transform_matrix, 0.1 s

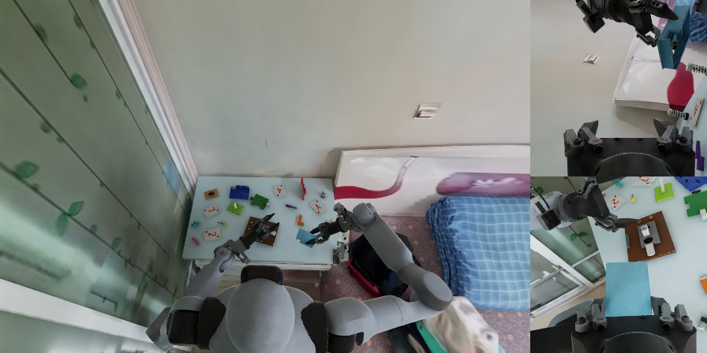R 405 -187 147, -7 70 -71, 88 -29 -37, 63. L 480 -34 186, 61 -78 15, -12 -28 -95, 79. Camera -103 -24 1396, 56 3 -83, 3 -100 -2
right matrix: 0.467 0.882 -0.067 0.405 0.652 -0.292 0.700 -0.187 0.597 -0.371 -0.711 0.147; gripper: 0.063
left matrix: -0.785 -0.123 0.607 0.480 -0.560 -0.279 -0.780 -0.034 0.266 -0.952 0.150 0.186; gripper: 0.079

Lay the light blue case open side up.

right matrix: 0.520 0.844 -0.128 0.403 0.604 -0.258 0.754 -0.191 0.604 -0.469 -0.644 0.179; gripper: 0.049
left matrix: -0.830 -0.034 0.556 0.477 -0.534 -0.238 -0.811 -0.048 0.160 -0.971 0.180 0.187
